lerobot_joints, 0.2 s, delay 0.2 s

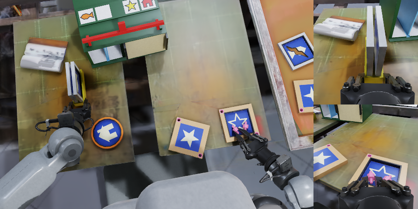R joints -148 60 71 135 36 -3 -23, 244 -305 15, 75 34 -58, 41 -91 0, 17. L joints 34 -23 23 -128 -98 25 -61, 452 223 17, 68 -3 -73, -3 -100 1, 41. Camera 112 5 1153, 24 -4 -97, -18 -98 0
{"right_j1.pos": -148.1, "right_j2.pos": 60.1, "right_j3.pos": 71.2, "right_j4.pos": 134.9, "right_j5.pos": 36.2, "right_j6.pos": -3.0, "right_j7.pos": -22.5, "right_grip.pos": 20, "left_j1.pos": 33.8, "left_j2.pos": -23.2, "left_j3.pos": 23.0, "left_j4.pos": -128.2, "left_j5.pos": -97.7, "left_j6.pos": 24.8, "left_j7.pos": -60.7, "left_grip.pos": 46}

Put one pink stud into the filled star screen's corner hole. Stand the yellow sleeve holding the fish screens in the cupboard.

{"right_j1.pos": -150.3, "right_j2.pos": 61.6, "right_j3.pos": 75.1, "right_j4.pos": 137.5, "right_j5.pos": 38.1, "right_j6.pos": -3.7, "right_j7.pos": -24.1, "right_grip.pos": 4, "left_j1.pos": 31.8, "left_j2.pos": -22.2, "left_j3.pos": 21.3, "left_j4.pos": -130.1, "left_j5.pos": -102.0, "left_j6.pos": 26.5, "left_j7.pos": -63.1, "left_grip.pos": 0}
